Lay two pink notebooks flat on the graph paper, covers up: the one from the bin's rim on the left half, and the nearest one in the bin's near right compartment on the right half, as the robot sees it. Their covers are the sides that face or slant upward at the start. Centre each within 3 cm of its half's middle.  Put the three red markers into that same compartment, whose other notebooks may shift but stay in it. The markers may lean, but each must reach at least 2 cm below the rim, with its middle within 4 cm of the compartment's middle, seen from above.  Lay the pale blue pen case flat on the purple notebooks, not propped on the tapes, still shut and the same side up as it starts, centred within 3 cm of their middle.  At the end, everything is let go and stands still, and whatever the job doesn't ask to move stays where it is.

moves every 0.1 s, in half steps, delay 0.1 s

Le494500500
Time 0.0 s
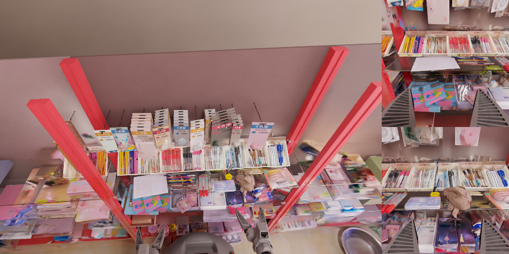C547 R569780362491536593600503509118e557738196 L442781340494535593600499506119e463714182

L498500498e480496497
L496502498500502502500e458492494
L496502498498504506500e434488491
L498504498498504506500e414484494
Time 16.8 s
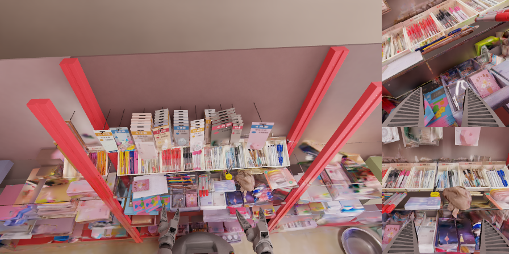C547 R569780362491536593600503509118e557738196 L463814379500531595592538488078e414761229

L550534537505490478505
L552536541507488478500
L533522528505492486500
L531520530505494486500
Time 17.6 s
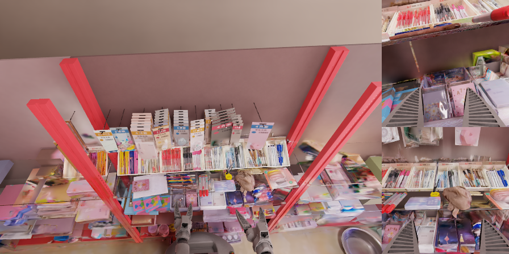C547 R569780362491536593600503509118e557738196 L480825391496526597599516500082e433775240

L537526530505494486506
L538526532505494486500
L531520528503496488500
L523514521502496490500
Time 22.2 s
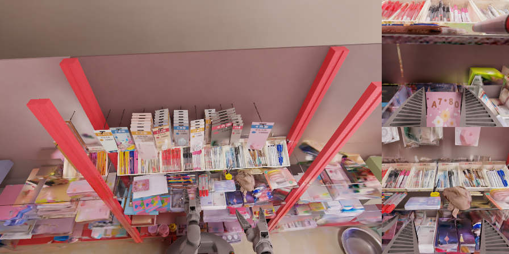C547 R569780362491536593600503509118e557738196 L493822415494522597600498507069e448780261

L498474498
L498492498
hold
hold
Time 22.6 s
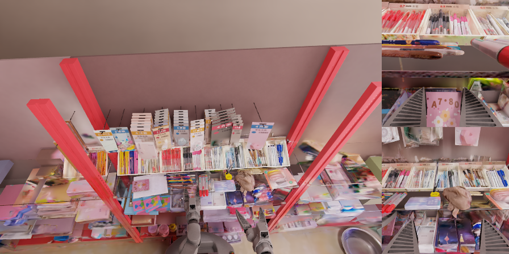C547 R569780362491536593600503509118e557738196 L493818414494522597600498507069e447780259

hold
L485492473496504502490
L477486447490508502490
L482494457492506502490
L484498453490506500490
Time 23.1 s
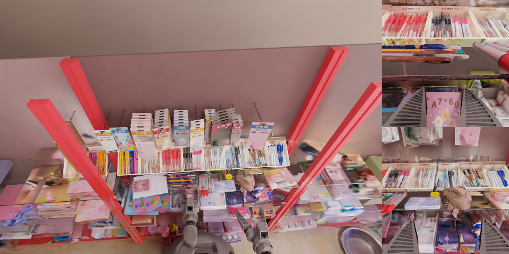C547 R569780362491536593600503509118e557738196 L490815409496525597600500504069e444779253

L479492443488508499490
L473486431486510499490
L484494449490508500490
L484492449490508500490
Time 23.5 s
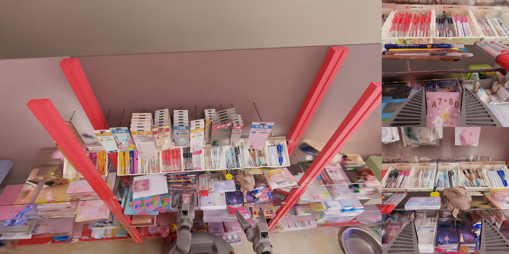C547 R569780362491536593600503509118e557738196 L486813399501532595600500499069e437777243

L477488441488510499490
L473484431486512501490
L486494451490508500490
L473476447488512501490
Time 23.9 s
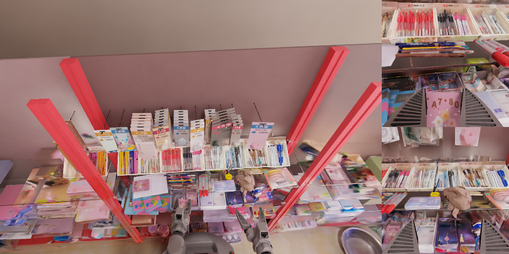C547 R569780362491536593600503509118e557738196 L481810388506539592600500493069e430772234

L451454434482516501490
L441432439480520503490
L442424457480520503490
L439412483484518503490
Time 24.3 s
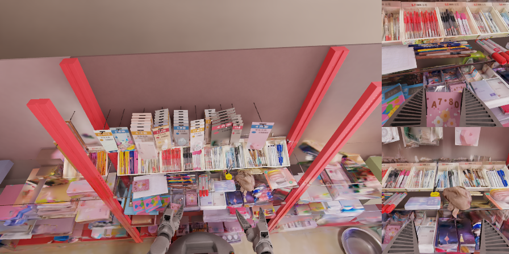C547 R569780362491536593600503509118e557738196 L469801377515550585599500483069e421766230

L440406501488516503490
L438414535486508503490
L421420560482504509490e322380663
L412434582480496509490e327356676
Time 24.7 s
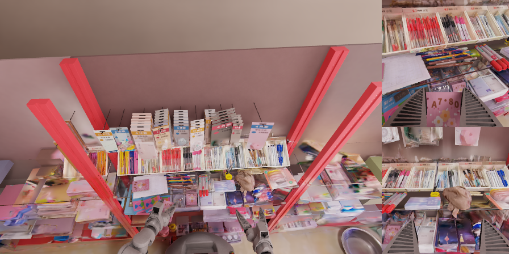C547 R569780362491536593600503509118e557738196 L462790377522557579597498475068e410764242

L401438599477488511490e339334680
L406440587484486509490e369344642
L403452591482480509490e395340633
L420466572488480509490e431370591
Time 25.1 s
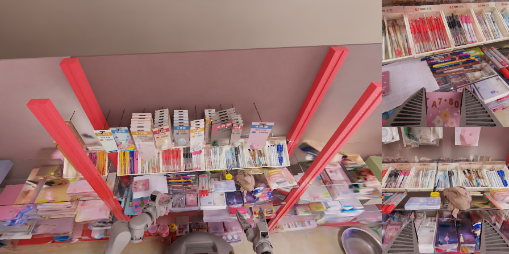C547 R569780362491536593600503509118e557738196 L457786386521565573597497475068e393749261

L434474575496482510490
L469496569492486504490
L468490581492484502490e492428588
L475478563498488500490e489430558
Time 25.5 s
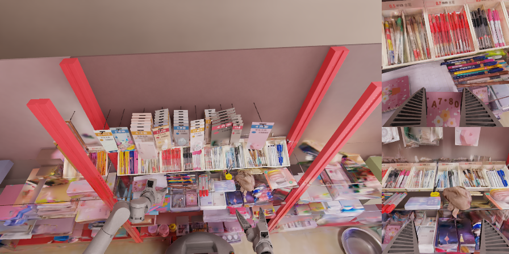C547 R569780362491536593600503509118e557738196 L447787399510572568599500486068e385732278

L467474566500486502490
L477496567494486502490
L478492579494486500490e516464579
L482496571498490498490
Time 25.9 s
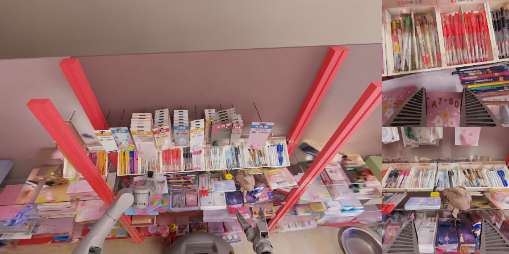C547 R569780362491536593600503509118e557738196 L442789410502576565600502495068e386724291

L487506561502494498490
L498518532
L504516510e498480508
L502514502e494470502
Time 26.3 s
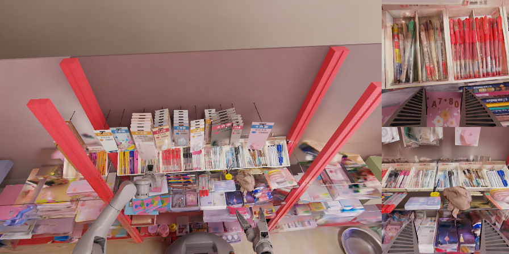C547 R569780362491536593600503509118e557738196 L440792418501577564600501498068e388722298

L492498510
L496498506502498500516
L500500502500500500516
L502478494500500500512
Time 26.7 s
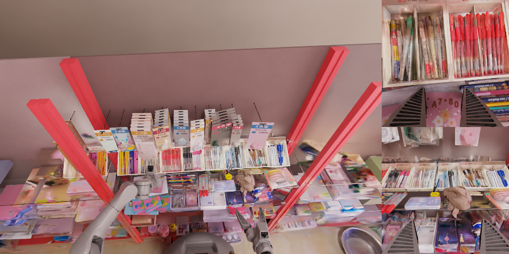C547 R569780362491536593600503509118e557738196 L440793419500576565600501498076e387719298

L503456488e490458496
L503446488e488450493
L494438496
L498462498
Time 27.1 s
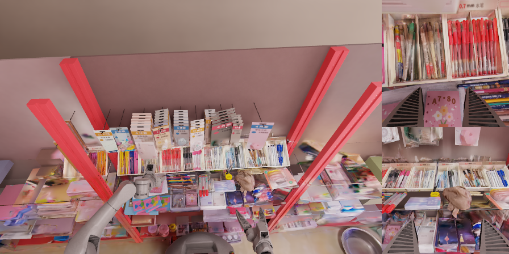C547 R569780362491536593600503509118e557738196 L440786416501577564600501498082e386713297

L500484500
L502496498
hold
hold
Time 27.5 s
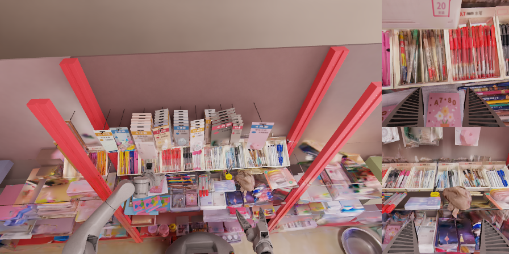C547 R569780362491536593600503509118e557738197 L440783416500576565600501499082e385711297

hold
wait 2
R487500511498490498500 L498496492502500500505
R477498521494482496500 L497492482502502500505
R462492536492472494493 L495496476500502500507
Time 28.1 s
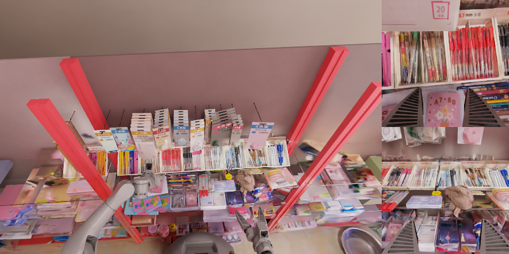C547 R567781363487537592599502513118e560742199 L440782415500576565600501498084e384710295

R454490544492466492493 L493496476500502500505
R451486550494462492491 L493494472502502498508e488468463
R449486550494462492495 L492494468502502498506e488462457
R453488552496464490492 L488492463502502500509
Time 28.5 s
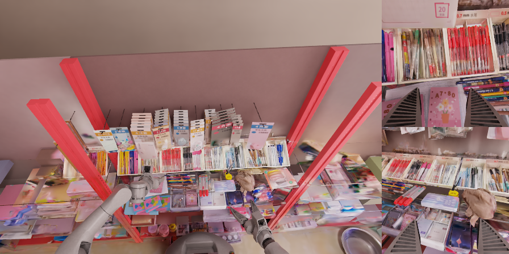C547 R558781370468544584593499536108e574760216 L439780410502575566600500496092e382706289

R455488550497464488495 L488490461504504500507
R457490550497462488493e611528646 L488492459504504500509
R459488550497462488495e609506646 L482494459504502502507
R465490550497464486492 L485516447498504502508
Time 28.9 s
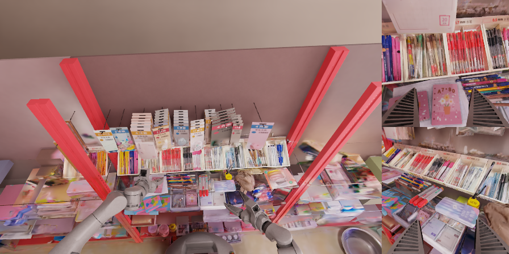C547 R547780379450550571581496559098e593770242 L437772405504571571600500494102e381699279

R464492548497464484495 L489536433494506500505
R466496546497464482495 L483540429494506500506e491600439
R474496547497466480500 L482540425494506500505e493620438
R484498545499468478500 L487540431494506498506
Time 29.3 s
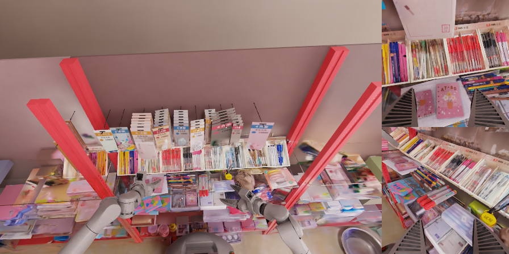C547 R539781387440558555562491578091e609765267 L435769398506568573599502490110e380706269

R492498546499470476500 L492514452500506498500
R500502542499472474500 L490504457502506498500
R506500544501472472500 L492502458502506498500e505528444
R510500545503472472500 L492502462502504498505e505512446
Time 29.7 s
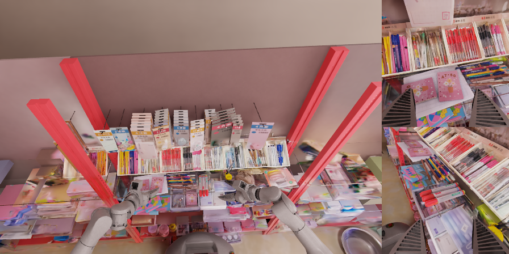C547 R536785392440570539542486590090e619753287 L433770389510567573599501486114e381721259

R516494549505476472500 L494510462500504498505
R514486539505486482500 L495510474
R510482537505488486500 L495506484e501492476
R505498524503486486500 L495502490500502500500e499482478
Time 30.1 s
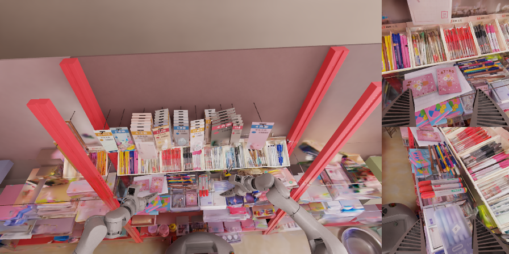C547 R537787397446579530525481595090e621743300 L432769383512566574599500484117e382723251

R505494526503488488500 L496506490
R503494522502490490500 L496506492
R501494518502492494500e503476520 L496502494
R501494514502492494500e505474518 L496500492502502500500e501486480
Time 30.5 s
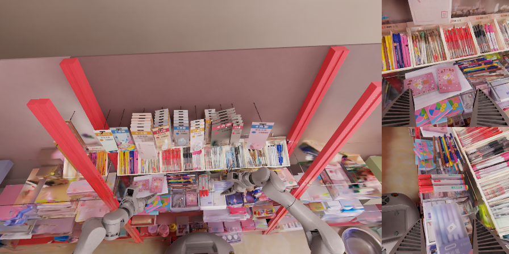C547 R537788400450583525516480597090e620740306 L431769381513566574598500483117e382721248

R505494514502494494500 L496500490e501484474
R503496514502492494500 L499510486
R501500512500492494500 L496504490500502500500
R500498510500496496500e499484514 L496502496
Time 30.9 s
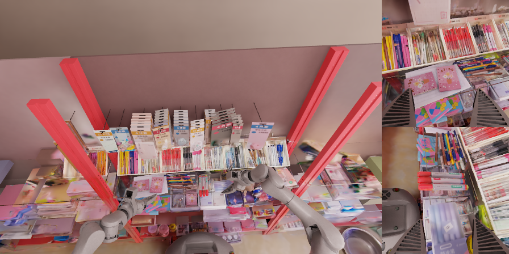C547 R538788402453585523510479597090e620737309 L431768380514565574598500481117e382719245

R498496508e504486506 L496502498e500492492
R500492504 Le498488494
L498504500
hold
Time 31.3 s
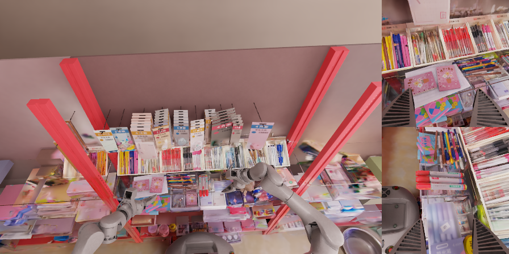C547 R538788403454585523509478597090e620735311 L431768379515565574598500481117e382719243

hold
hold
hold
hold
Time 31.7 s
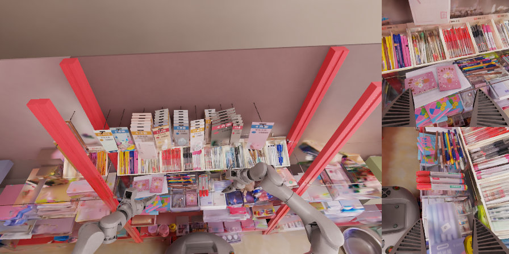C547 R538788403453585523509479597090e620735311 L430768379514565574598500481117e382719243

hold
R500518500
R498536502
R500546498
R502540500
R504536500
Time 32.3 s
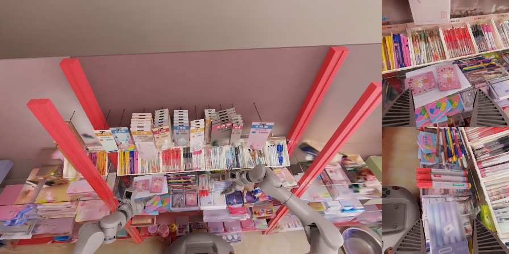C547 R537793403453585523508479597090e620737309 L430768379514565574598500481117e382719243

R504534502e504500492
R506520500500500498481e506494496
R508496504502500500481
R506492504502500500480
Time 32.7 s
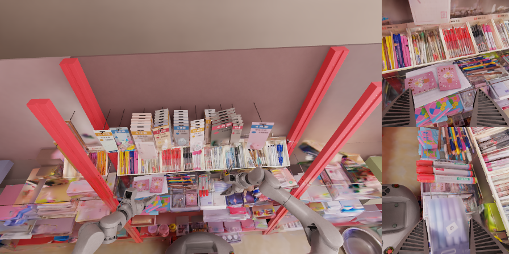C547 R538799403453586523508479597077e620737308 L430768379514565574598500481117e382719243

R502494502500500500486
R500496502500500500486
R502496504502500500486
R502498504
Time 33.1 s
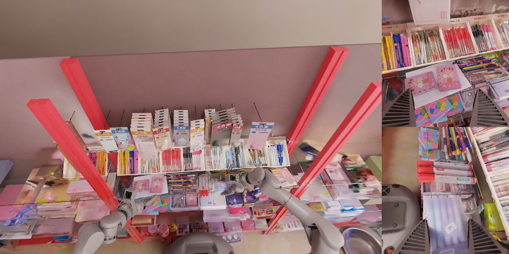C547 R538798402453586522508479597073e621737308 L430768379514565574598500481117e382719243

R502478498
R502456494
R502450492
R504452494
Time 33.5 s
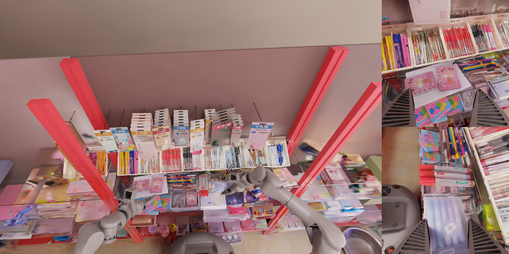C547 R538793401453585523507478597073e622735308 L430768379514565574598500481117e382719243

R502472498
R504488502
R502496502
hold
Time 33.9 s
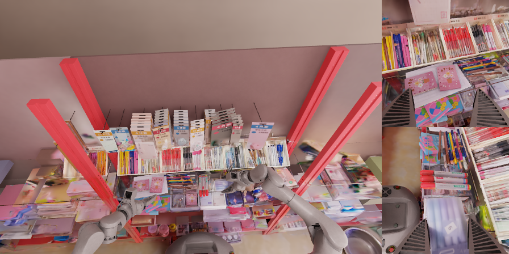C547 R538789401453585523508478597073e623733308 L430768379514565574598500481117e382719243

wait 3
R505496474498510502490
R511496448498522504490
R518510425496526502490
R522518415494526500490
R522520417492526500490e517512443
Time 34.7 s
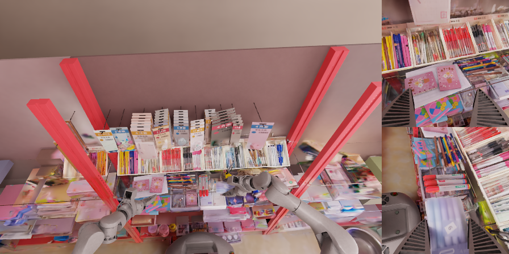C547 R539785393454583530523478595073e627732301 L430768379514565574598500481117e382719243

R522524415492526502490e505534442
R515534407490528505490
R512540413490524504490
R516540421490528505490
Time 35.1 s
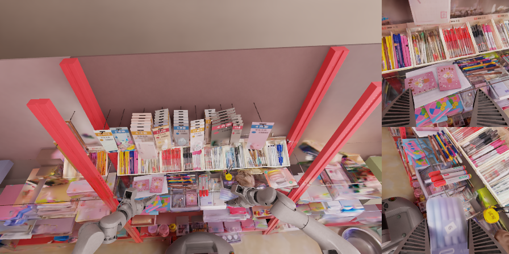C547 R544784380459583538541480589073e629735291 L430768379514565574598500481117e382719243

R521534431494534508490
R537546446494540506490
R544558452494542506490
R550562464494544508490e494532416
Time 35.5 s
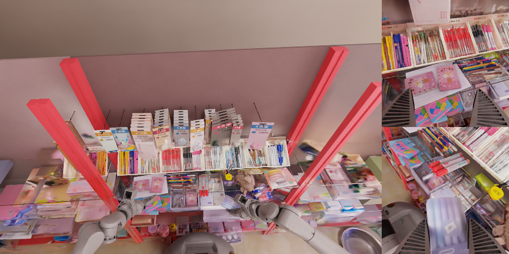C547 R549789371464582545561484578073e628740281 L430768379514565574598500481117e382719243

R546566470494542508490e492530414
R539562476496540510490
R539556482498540510490
R535554482498540510490e492506420
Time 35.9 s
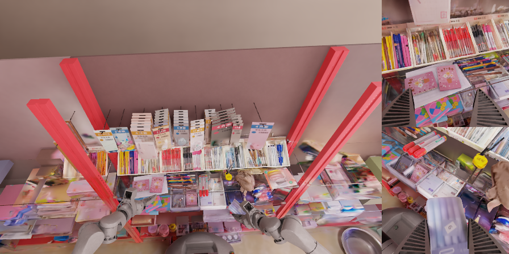C547 R560800367475581553581488557073e626746265 L430768379514565574598500481117e382719243

R533554480498540510490e496492422
R537558480498540510490
R539558486500540510490
R542554508502538508490
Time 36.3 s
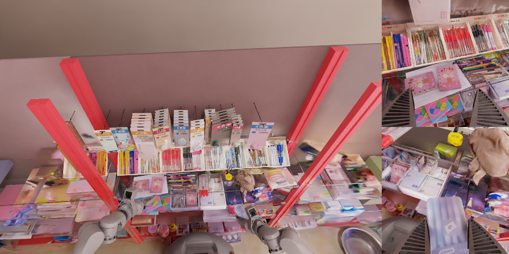C547 R568809364486580559594493532073e623749252 L430768379514565574598500481117e382719243

R545554524502536508490e477522477
R539538528502526506490e484516493
R536532538502522504490
R536536548502522504490
